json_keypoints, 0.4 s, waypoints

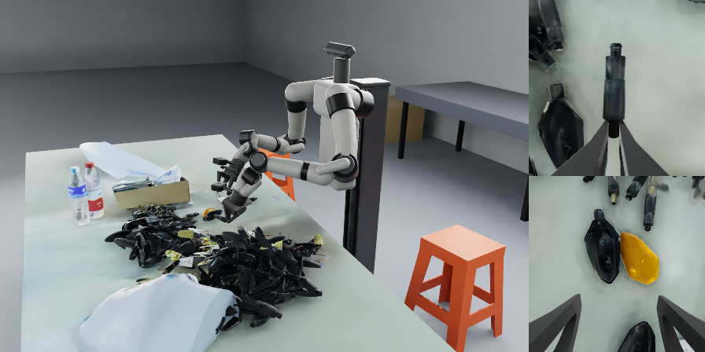R 430 -97 92, 56 26 -79, 39 -92 -2, 61. L 471 121 67, 26 -34 -91, -79 -62 1, 8. Camera 903 1706 830, -32 -88 -34, -94 34 0
{"right": {"points": [362.7, -128.1, 186.3, 413.8, -60.2, 92.5, 445.5, -134.4, 90.7]}, "left": {"points": [440.1, 161.9, 175.2, 459.8, 112.6, 66.7, 481.9, 129.9, 66.5]}}

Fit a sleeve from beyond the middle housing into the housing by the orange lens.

{"right": {"points": [393.7, -88.4, 181.0, 449.6, -23.7, 87.6, 478.1, -99.6, 87.3]}, "left": {"points": [406.7, 221.9, 187.9, 403.9, 173.9, 77.5, 423.4, 178.5, 76.8]}}
